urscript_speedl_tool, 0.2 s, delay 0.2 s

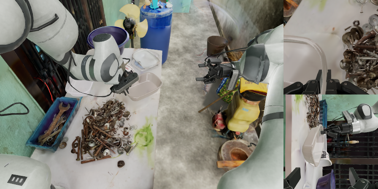R 299 562 674, -99 11 -2, -11 -99 2, 88. L -75 647 609, 19 98 11, -80 22 -57, 12. Camera 739, 1 74 68, 100 -1 0

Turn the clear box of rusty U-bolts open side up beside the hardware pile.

speedl(in_tool([0.000, 0.000, 0.000, 0.00, 0.00, 0.00]), a=5) # right
rq_move(0) # right
speedl(in_tool([-0.031, 0.015, 0.035, -0.02, 0.00, 0.14]), a=5) # left
rq_move(254) # left
